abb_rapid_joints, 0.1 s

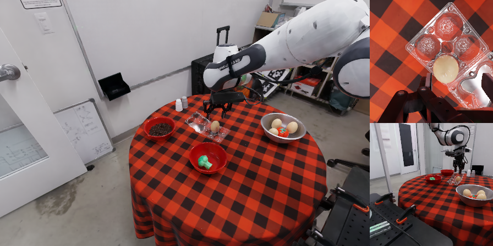R joints 7 50 -19 -80 21 128 16, 733 -84 100, 3 4 -100, 56 83 5, 64. Camera 295 494 651, 59 -51 -63, -67 -74 -4
MoveAbsJ [7.0,50.3,-19.5,-79.8,21.0,128.3,15.9], vmax, fine, tool0;
g_MoveTo 64.1;

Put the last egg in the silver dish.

MoveAbsJ [7.8,51.6,-20.7,-77.7,18.9,125.8,18.8], vmax, fine, tool0;
g_MoveTo 63.9;
